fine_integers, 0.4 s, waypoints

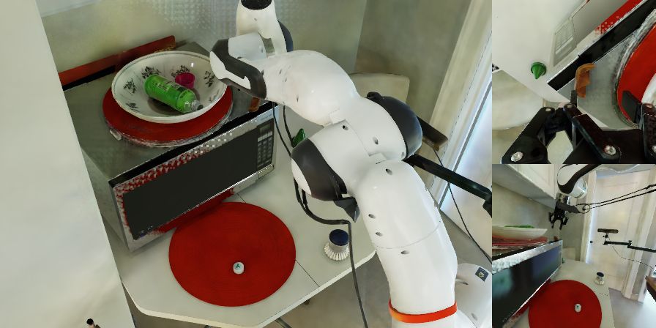R 799 -126 400, 32 -17 -93, 59 81 6, 60. Camera -172 501 1237, 60 -38 -70, -53 -85 0
79946,-12596,39964,8775,26385,-848,5960

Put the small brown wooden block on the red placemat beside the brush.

80434,-13833,37845,10175,26213,-1812,5955
